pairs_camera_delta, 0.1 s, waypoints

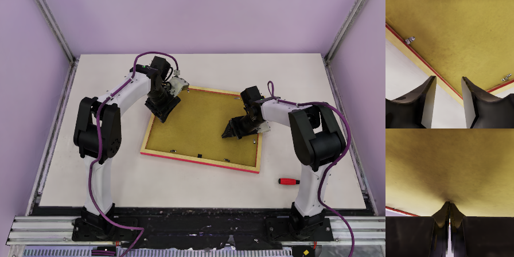R 125 26 1075, -35 37 86, 28 92 -28, 0. L -118 -48 1062, 21 34 92, 69 62 -38, 37. Camera 968, -1 -50 -86

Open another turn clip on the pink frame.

R: position x=+17 y=+23 z=+11 rotation rx=-3.4 ry=+5.2 rz=-3.1 | L: position x=-11 y=-32 z=+12 rotation rx=-0.5 ry=-10.3 rz=-16.1 grip=+1
